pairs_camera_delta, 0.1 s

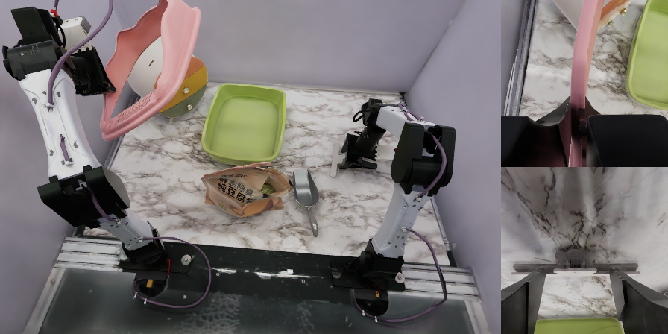R 336 -27 973, -2 54 84, -25 81 -53, 72. L -364 -206 699, 4 -29 96, 98 -18 -9, 9. Camera 827, 1 -54 -84

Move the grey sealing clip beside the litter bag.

R: position x=+0 y=+0 z=+0 rotation rx=+0.0 ry=+0.0 rz=-0.1 grip=-2 | L: rotation rx=+0.1 ry=-0.1 rz=-0.1 grip=-9
